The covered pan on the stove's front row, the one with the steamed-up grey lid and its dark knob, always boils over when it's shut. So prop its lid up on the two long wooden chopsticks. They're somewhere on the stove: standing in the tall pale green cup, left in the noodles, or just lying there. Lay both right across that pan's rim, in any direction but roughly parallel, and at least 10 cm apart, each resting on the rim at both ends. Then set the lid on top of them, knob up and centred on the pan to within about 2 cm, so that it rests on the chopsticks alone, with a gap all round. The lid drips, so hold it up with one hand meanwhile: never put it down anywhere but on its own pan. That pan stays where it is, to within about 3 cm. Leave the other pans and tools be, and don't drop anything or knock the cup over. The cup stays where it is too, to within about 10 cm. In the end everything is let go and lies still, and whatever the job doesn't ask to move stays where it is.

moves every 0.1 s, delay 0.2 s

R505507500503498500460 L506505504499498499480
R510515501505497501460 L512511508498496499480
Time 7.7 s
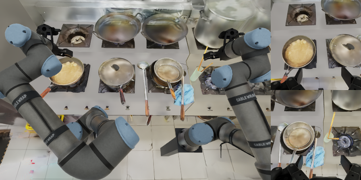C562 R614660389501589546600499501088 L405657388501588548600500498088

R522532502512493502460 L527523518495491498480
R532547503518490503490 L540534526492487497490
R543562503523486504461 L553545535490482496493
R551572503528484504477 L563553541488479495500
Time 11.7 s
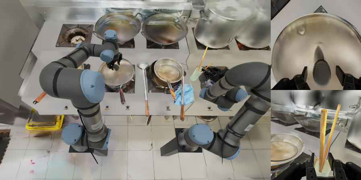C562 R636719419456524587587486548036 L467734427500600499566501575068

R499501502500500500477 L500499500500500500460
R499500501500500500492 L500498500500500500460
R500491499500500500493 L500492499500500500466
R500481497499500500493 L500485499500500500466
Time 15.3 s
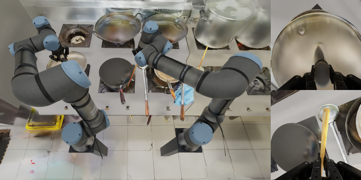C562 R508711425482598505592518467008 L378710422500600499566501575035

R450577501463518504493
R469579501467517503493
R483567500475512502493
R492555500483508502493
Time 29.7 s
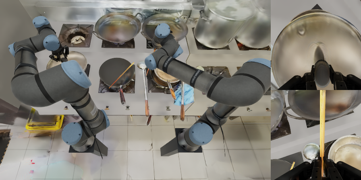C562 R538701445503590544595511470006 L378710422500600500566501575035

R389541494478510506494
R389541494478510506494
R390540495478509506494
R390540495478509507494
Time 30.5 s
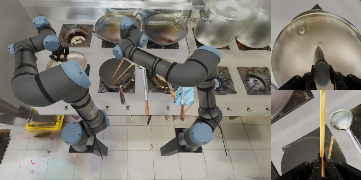C562 R485720444497600509587507452006 L378710422500600500566501575035

R440564495480509506494
R463559497485507504495
R480551498489505503495
R491535500494503502494
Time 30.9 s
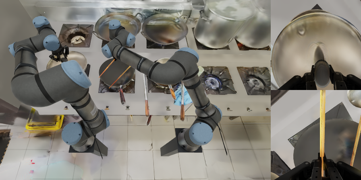C562 R464733443491599492583503444006 L378710422500600500566501575035

R496522501497502501494
R499512501
R500506501
R501503501
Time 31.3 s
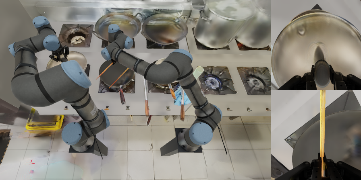C562 R460743443489598485581500441006 L378710422500600500566501575035

R501502501
hold
hold
hold
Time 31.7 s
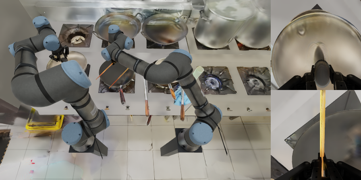C562 R460744443489598485581500441006 L378710422500600500566501575035

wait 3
R500500499
R500501499
R501502499
R501503500
R501503500
R500503500
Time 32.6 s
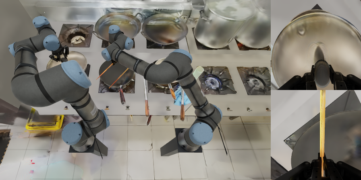C562 R460745443489598485581500441006 L378710422500600500566501575035

R501503500
R501503500499500500494
R501503500
R500502500
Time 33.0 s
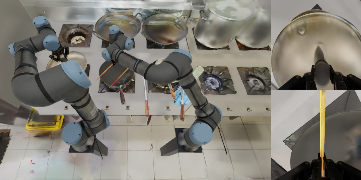C562 R461746443489598485581500441006 L378710422500600500566501575035

R500502500
R500502501
R500502501
R500503501
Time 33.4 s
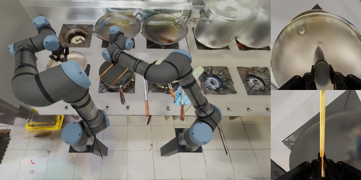C562 R461746443489598484581499441006 L378710422500600500566501575035

R500503500
R499503500
R499503500
R500503500
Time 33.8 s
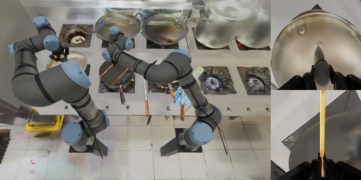C562 R461747443489598484581499441006 L378710422500600500566501575035

R500503500
R500503500
R500504500
R500504500
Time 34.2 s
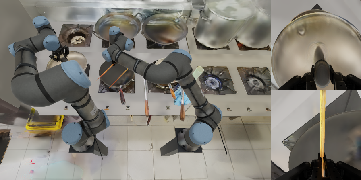C562 R461748443489598484581499441006 L378710422500600500566501575035

R500504500
R500504500
R500504500
R500500500
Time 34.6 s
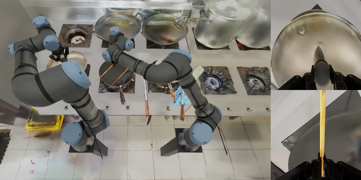C562 R461748443489598484581500441006 L378710422500600500566501575035

hold
R500499500
R500498500
R501498500
R500498500500500500517
R500498500500500500517
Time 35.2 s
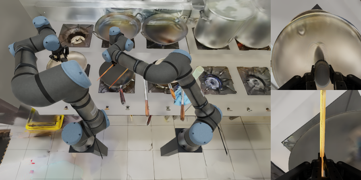C562 R461748443489598484581500441006 L378710422500600500566501575035

R500498500500500500517
R500498500500500500517
R500498500500500500509
R500498500
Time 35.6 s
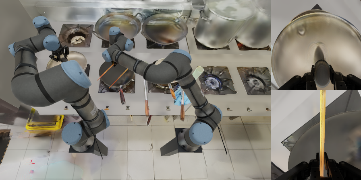C562 R461748443489598484581499441019 L378710422500600500566501575035

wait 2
R500490500 L507500501
R500480501 L515500501
R503459500 L532501502
R507441499 L547502503
R527434492500500500540 L565502504
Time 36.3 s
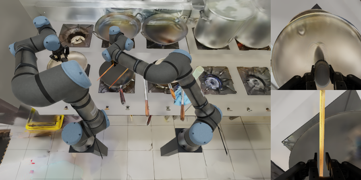C562 R461746443489598484581499441023 L379710422500600499566501575035

R546432486500500500540 L579503506
R568445479500500500540 L589503506
R584459474500500500540 L594503506
R595471471500500500540 L597503506
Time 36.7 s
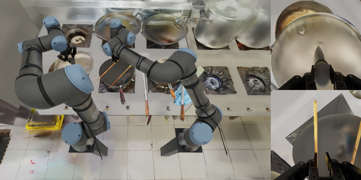C562 R466731441489598484581499441029 L393711423500600499566501575035

R600479470500500500537 L598503506
R603483469500500500525 L599503506
R604485469500500500525 L599504506
R604486468500500500515 L599504506
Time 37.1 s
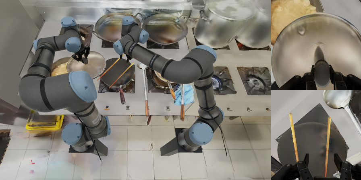C562 R487722435489598484581499441068 L416711424500600499566501575035

R604486468 L599504507
R601487469 L597506507
R597488470 L595509507501501500490
R581490475 L585519506
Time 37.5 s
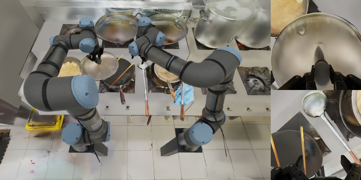C562 R512718427489598484581499441088 L440712425500600499566501575035

R566493480 L575529505
R544496486 L554538503
R527498491 L536545502
R515500495 L520542501
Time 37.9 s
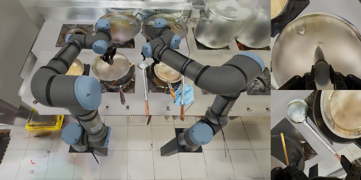C562 R532715421489598484581500441088 L460716427500600500567500574035

R508501497 L511538500
R504501498 L505526500
R502501499 L503517500
L501509499
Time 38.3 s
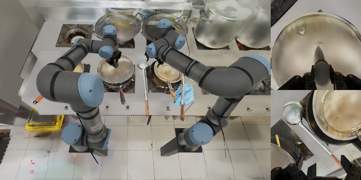C562 R537715419489598484581500441088 L467726427500600500567500574035

L501505499
L501503499
L501502500
hold
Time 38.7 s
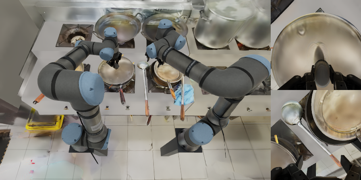C562 R538715419489598484581499441088 L467729427500600500567500574035

hold
hold
hold
hold
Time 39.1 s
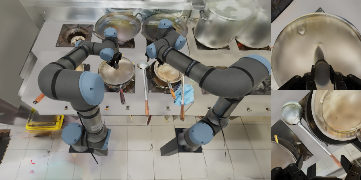C562 R538715419489598484581499441088 L467729427500600500567500574035

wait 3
L500499500500500499540
L500499500500500499540
L499499500500500500540
L499499500500500500540
L499499500500500500540
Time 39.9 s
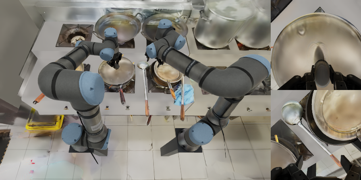C562 R538715419489598484581499441088 L468729427500600500567500574039

L499500500500500500532
L499500500500500500517
L499500500500500500513
L500500499500500500507
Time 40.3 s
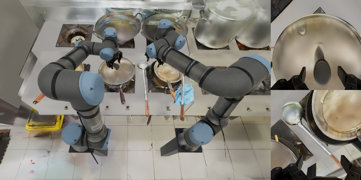C562 R538715419489598484581499441088 L468729427500600500567500574078

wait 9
L500493501
L500485501
L499467499
L498450497
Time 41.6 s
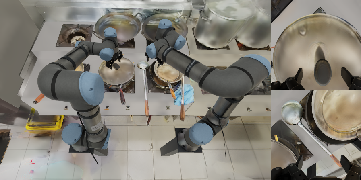C562 R538715419489598484581499441088 L467729427500600500567500574088

L493434489
L489423481
L485422474
L482425468
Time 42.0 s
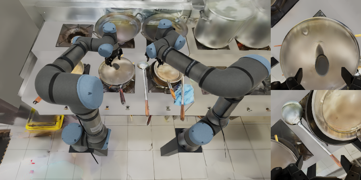C562 R538715419489598484581499441088 L467719426500600500567500574088

L483438471
L485450474
L489467482
L493479489
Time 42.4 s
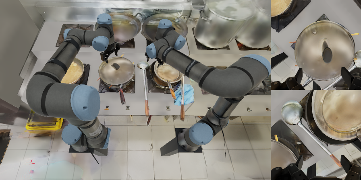C562 R538715419489598484581499441088 L463701419500600500567500574088

L496489494
L498494498
L498497499
L499498500
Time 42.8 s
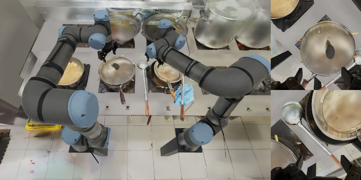C562 R538715419489598484581499441088 L462695416500600500567500574088

hold
hold
hold
hold
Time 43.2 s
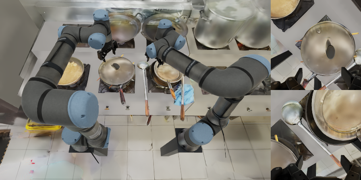C562 R538715419489598484581499441088 L461694416500600500567500574088

hold
hold
hold
hold
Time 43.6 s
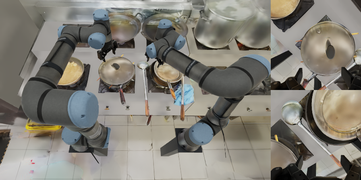C562 R538715419489598484581499441088 L461694416500600500567500574088

hold
hold
hold
hold
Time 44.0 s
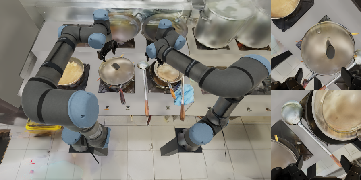C562 R538715419489598484581499441088 L461694416500600500567500574088

hold
hold
hold
hold
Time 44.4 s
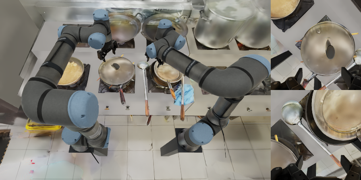C562 R538715419489598484581499441088 L461694416500600500567500574088

done
